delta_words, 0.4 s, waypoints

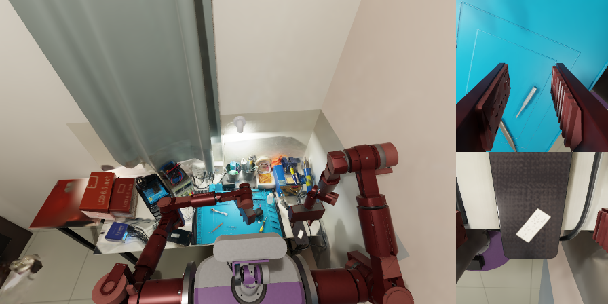R 363 1092 459, 1 100 -10, 100 0 9, 88. L 52 1076 498, 0 100 0, 42 0 -91, 28. Camera 1159, -2 74 68, 100 3 0

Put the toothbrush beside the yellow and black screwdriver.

R away 2 tipaway 0 close 2 L left 75 down 10 away 36 cw 27 close 1
